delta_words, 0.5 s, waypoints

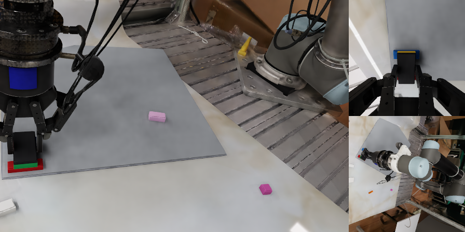R -129 395 364, 0 100 0, 94 0 35, 34. Camera 427, 16 61 78, 97 -25 0

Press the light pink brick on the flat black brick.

R right 24 up 29 away 18 ccw 6 close 4
